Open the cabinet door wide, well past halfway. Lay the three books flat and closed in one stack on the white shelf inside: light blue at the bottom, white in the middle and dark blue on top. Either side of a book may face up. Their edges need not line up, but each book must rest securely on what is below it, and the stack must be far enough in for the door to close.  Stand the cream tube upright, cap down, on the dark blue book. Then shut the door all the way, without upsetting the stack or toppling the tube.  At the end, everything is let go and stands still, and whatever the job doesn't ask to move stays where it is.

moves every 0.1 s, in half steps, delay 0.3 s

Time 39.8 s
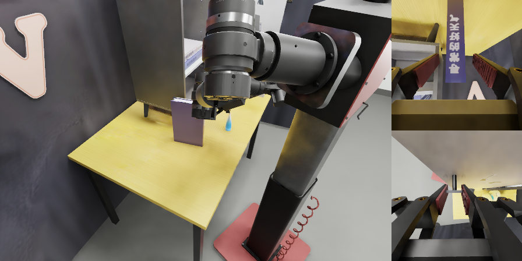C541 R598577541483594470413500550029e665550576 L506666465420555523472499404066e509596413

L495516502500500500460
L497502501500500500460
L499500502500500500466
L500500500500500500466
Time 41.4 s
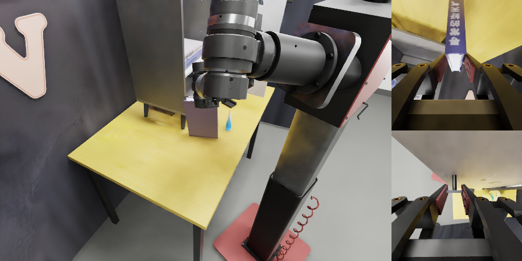C541 R598577541483594470413500550029e665550576 L522645474436572527486523404032e507586420

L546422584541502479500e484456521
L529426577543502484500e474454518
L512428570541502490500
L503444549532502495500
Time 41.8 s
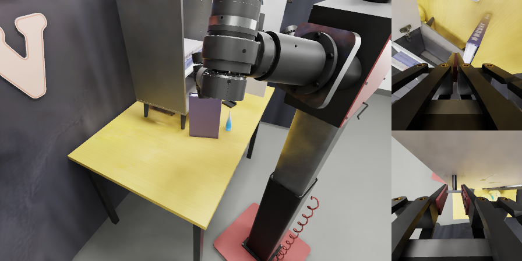C541 R598577541483594470413500550029e665550576 L535630490450574546496551414000e506579423

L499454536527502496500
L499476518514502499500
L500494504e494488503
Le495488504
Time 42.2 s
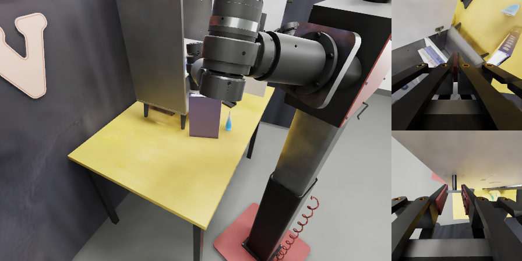C541 R598577541483594470413500550029e665550576 L537618501455562564498571429000e502574425

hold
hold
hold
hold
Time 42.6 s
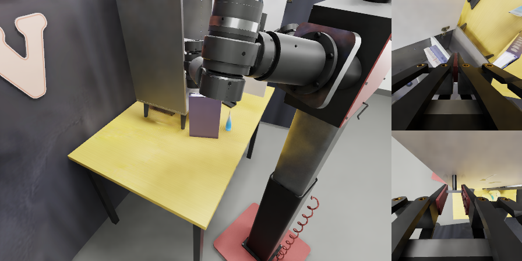C541 R598577541483594470413500550029e665550576 L537617501455561565498572431000e501573426

L499510493490500501514
L497522485480502503509
L494536477471502503524
L494544469464502503516
L492552460455504503533e508472511
L491558454449504502524e510468515
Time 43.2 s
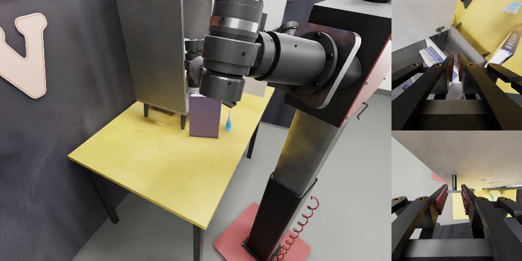C541 R598577541483594470413500550029e665550576 L536622498455568558495563422012e501571426

L489558453448504504536
L487558452451502503524
L492552455458502502529
L492546460465500502518e521484507
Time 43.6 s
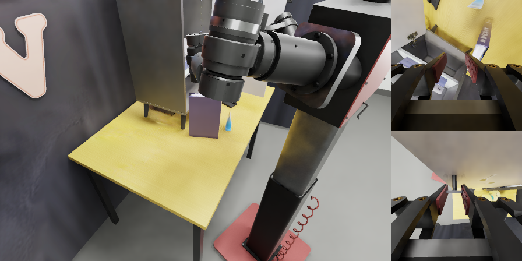C541 R598577541483594470413500550029e665550576 L533634489453583532490531405049e504568428

L496540470472500501519e517482507
L493532480478502502511
L497518489490500501507
L500506496
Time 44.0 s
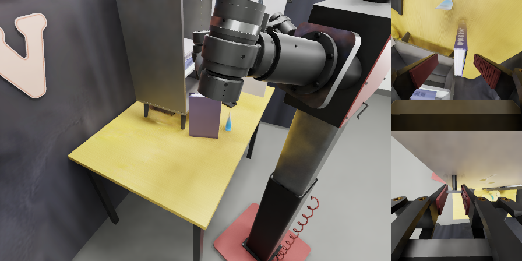C541 R598577541483594470413500550029e665550576 L532644481453588509488504401079e508567429

hold
hold
hold
L493518501500500500493
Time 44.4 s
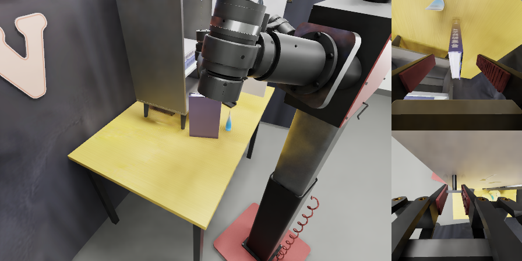C541 R598577541483594470413500550029e665550576 L532646480453588506488500401084e510567429

L485538503500500500493
L481552501498498499483
L477556501498498499488
L479548500500498500487e490506497
L481540501499498502495e494498499
L486524501499500502460
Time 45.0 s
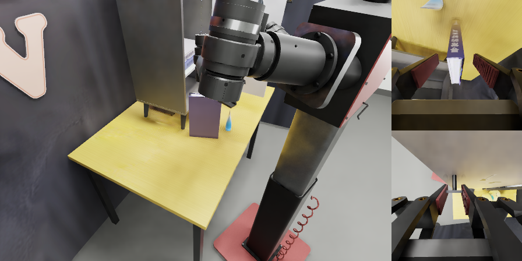C541 R598577541483594470413500550029e665550576 L529655480453588505489499401065e509569428

L493512501500500500460
L499504502500500500460
L500502500500500500466
L501500498500500500466
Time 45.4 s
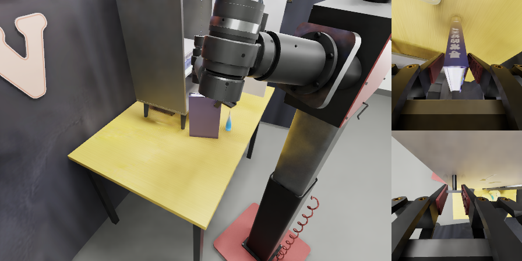C541 R598577541483594470413500550029e665550576 L526660481453588505489500401035e508570428

L501500498500500500466
hold
L499478497
L500452496
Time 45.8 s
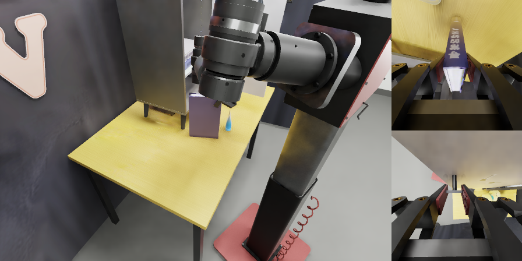C541 R598577541483594470413500550029e665550576 L526661481453588505489500401035e507570428

L501424485505504498490
L500400484513506498490
L496386478519508499490
L494380477524508497490
L493386487530510496490e438458494
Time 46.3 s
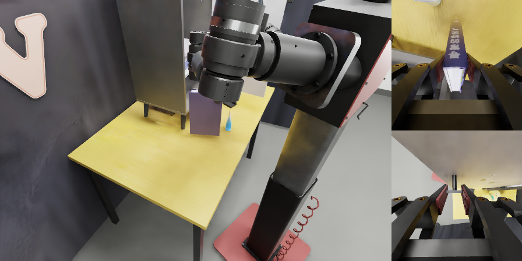C541 R598577541483594470413500550029e665550576 L527648477454588508488503401035e501565428

L490394497534510496490e444462490
L494426511531510496490
L499456518527508496490
L501480512514504499490
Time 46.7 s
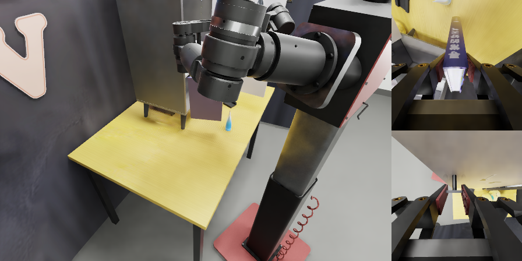C541 R598577541483594470413500550029e665550576 L526625474457586528483523404035e491559427

L498492504
hold
hold
hold
